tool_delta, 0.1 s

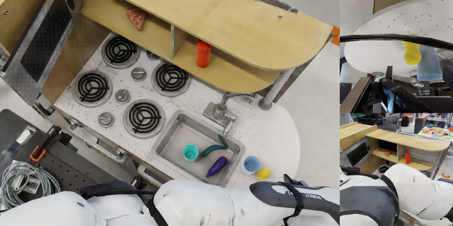R 289 1002 163, -21 71 67, -96 -1 -28, 73. Camera 1078, 0 94 35, 100 0 0

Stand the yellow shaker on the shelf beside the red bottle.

R507499530501503500501
